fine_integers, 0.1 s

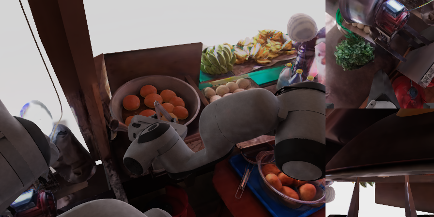R 497 124 244, 84 -50 -21, 51 86 -2, 57. L 154 512 408, 0 -1 -100, 75 -66 0, 78. Camera -242 279 983, 72 -15 -67, -20 -98 0
49678,12378,24363,4617,17414,-4067,5739,15410,51201,40764,28566,12943,-22,7800

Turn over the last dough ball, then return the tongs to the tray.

49836,12207,24616,4440,16873,-3874,5644,15408,51208,40760,28562,12950,-21,7800
